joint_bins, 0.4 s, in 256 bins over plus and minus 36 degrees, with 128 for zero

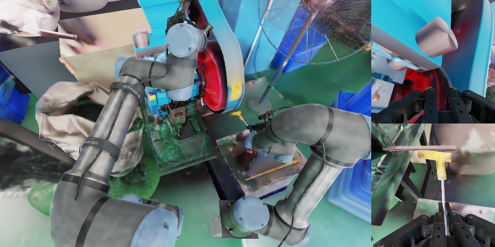R joints -107 -119 -133 8 124 -40, 497 -363 67, 51 43 -74, 54 -83 -11, 5. L joints -102 -80 -97 -38 86 -60, 549 -37 600, 80 -23 -56, 34 -59 73, 12. Camera -112 23 1055, 54 0 -84, 1 -100 1

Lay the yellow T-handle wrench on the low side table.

82 57 171 155 114 116 0 128 128 128 128 128 128 35
